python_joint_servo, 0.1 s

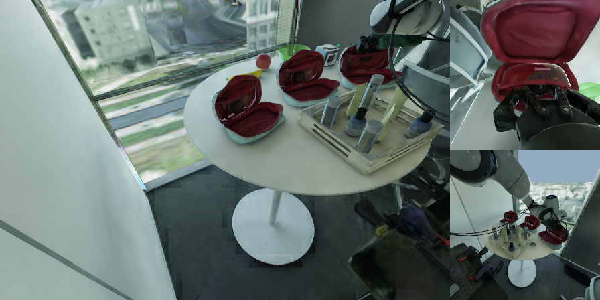R joints -22 53 -5 -80 11 162 -9, 763 -380 96, 45 -21 -87, 40 91 -1, 54. Camera 146 562 500, 67 -26 -70, -43 -90 -8
arm.servo_j([-0.391, 0.922, -0.084, -1.395, 0.195, 2.825, -0.157])
arm.gripper.move(0.054)

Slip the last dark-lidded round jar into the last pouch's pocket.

arm.servo_j([-0.378, 0.981, -0.100, -1.294, 0.195, 2.731, -0.124])
arm.gripper.move(0.014)
